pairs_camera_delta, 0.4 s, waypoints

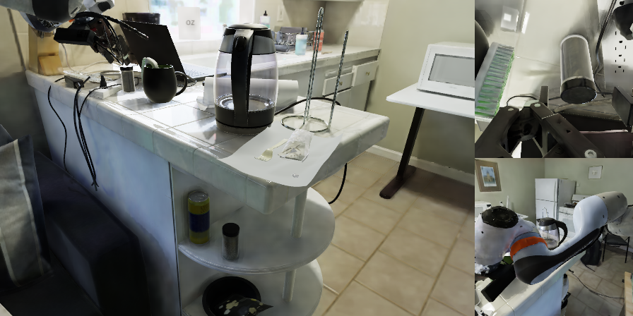R -387 -317 1028, 23 53 82, -90 -21 39, 68. Camera 281, 3 -90 -43

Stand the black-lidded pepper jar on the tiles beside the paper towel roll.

position x=+11 y=+24 z=+44 rotation rx=+0.3 ry=-0.7 rz=-0.2 grip=+1
